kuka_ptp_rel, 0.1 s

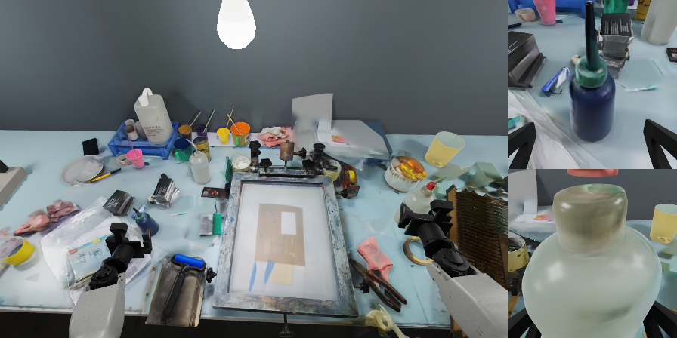R joints 13 -37 6 96 -39 -2 -18, 586 -437 228, 96 -16 -23, -16 -99 0, 76. L joints -7 16 15 -76 12 6 16, 577 481 99, 92 2 -39, 3 -100 1, 89. Torso joints -135. Base. Camera 156 59 898, 67 1 -74, 0 -100 -2

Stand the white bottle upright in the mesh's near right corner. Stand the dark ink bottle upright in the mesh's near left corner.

R: GRIP(34.9)
L: PTP_REL {A1 2.06, A2 -0.04, A3 -0.64, A4 3.12, A5 -0.39, A6 -1.48, A7 -0.02}
L: GRIP(90.0)
